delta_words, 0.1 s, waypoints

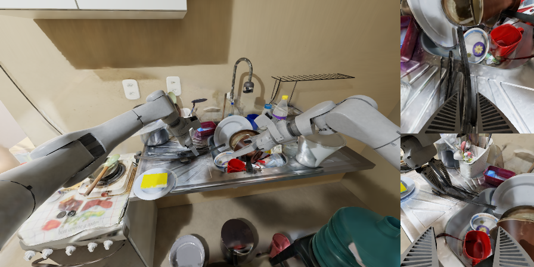R 182 440 535, -55 71 44, 63 0 78, 117. L -31 517 605, 33 91 26, 40 11 -91, 30. Base. Camera 567, -1 55 83, 100 1 0

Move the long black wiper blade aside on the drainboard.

R right 1 up 1 away 2 open 2 L right 2 down 2 near 1 tipaway 0 close 1 B500500500
